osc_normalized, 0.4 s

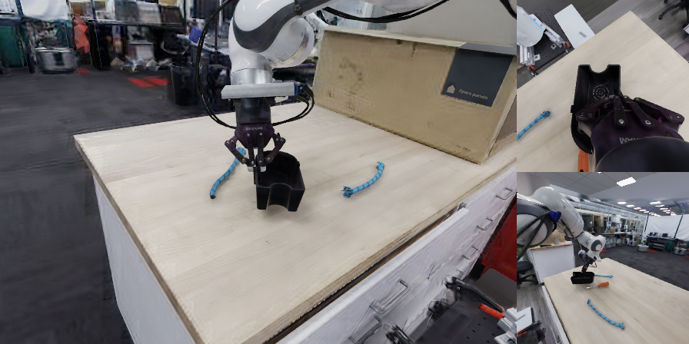R 545 201 73, -49 19 -85, 55 82 -13, 4. Camera 103 558 390, 69 -56 -47, -59 -80 9

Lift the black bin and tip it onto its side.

[0.003, 0.000, 0.000, 0.000, 0.000, 0.000, 0.99]
